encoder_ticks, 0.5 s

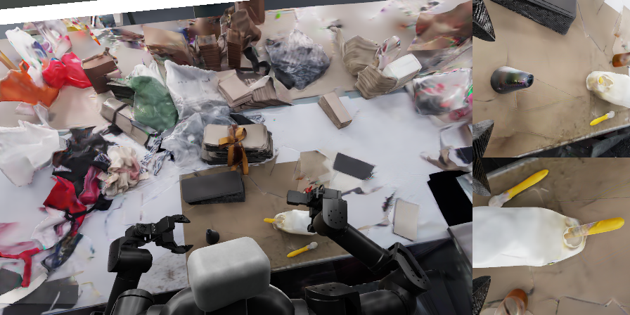R joints -22 -66 35 -128 29 60 93, 353 -344 156, 0 0 -100, 98 -20 0, 92. L joints 18 29 5 -134 -19 34 -84, 305 151 147, 13 -70 -70, -98 -18 0, 92. Camera 57 -19 1247, 48 -2 -88, -4 -100 0
1800,1297,2442,591,2378,2727,3102,92,2249,2374,2101,520,1834,2433,1093,92

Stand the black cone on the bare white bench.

1800,1297,2442,591,2378,2727,3102,92,2228,2351,2029,577,1801,2405,1144,92
